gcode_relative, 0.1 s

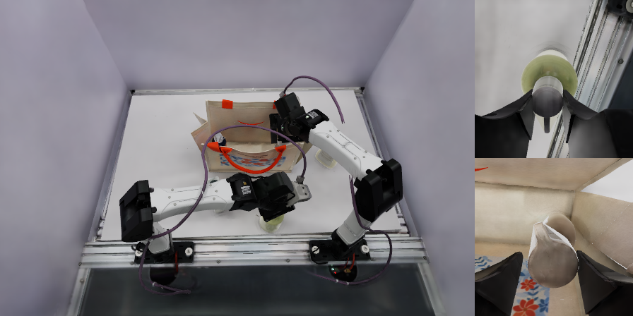R 368 -123 176, 58 4 -82, 8 -100 1, 63. L 104 -71 151, 15 -55 -82, -96 -27 0, 29. Camera -167 50 963, 50 0 -87, -1 -100 0

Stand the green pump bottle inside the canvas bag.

T1 G91 G1 X-0.1 Y0.3 Z12.5 A0.1 B-0.3 C0.0 S64.2
T2 G91 G1 X0.3 Y0.9 Z12.4 A-0.5 B-0.3 C0.4 S0.0
